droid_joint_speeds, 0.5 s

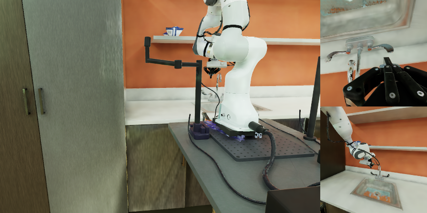R joints 13 18 -18 -127 35 177 -30, 660 -110 217, 53 -9 -85, 15 99 -1, 0. Camera -951 473 350, 97 -12 -22, -12 -99 0

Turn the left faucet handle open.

[-0.06, 0.05, 0.07, 0.03, 0.04, 0.03, -0.03, 1.00]
